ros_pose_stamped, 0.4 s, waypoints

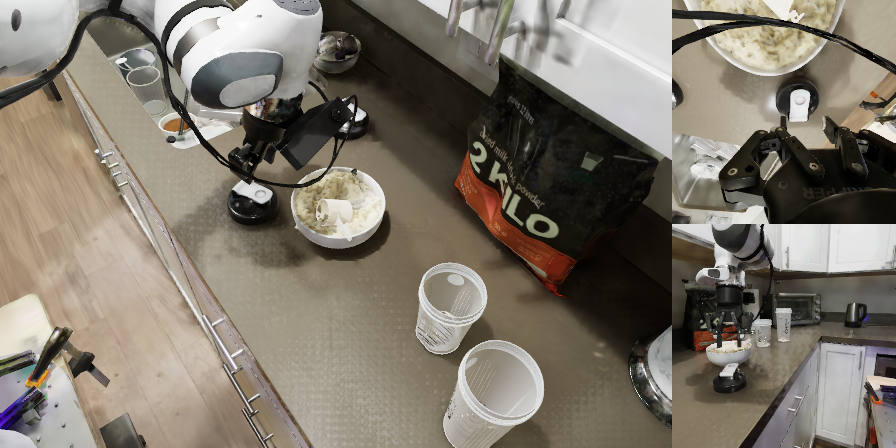R 559 140 115, -10 26 -96, -93 -36 1, 55. Camera 308 -428 728, 37 50 -78, 81 -59 1
pose: {position: {x: 0.5592, y: 0.1396, z: 0.1149}, orientation: {x: -0.816, y: 0.560, z: 0.117, w: 0.077}}
gripper: {position: 0.0546}

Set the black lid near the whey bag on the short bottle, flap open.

pose: {position: {x: 0.5498, y: 0.1563, z: 0.0494}, orientation: {x: -0.819, y: 0.557, z: 0.114, w: 0.076}}
gripper: {position: 0.0544}
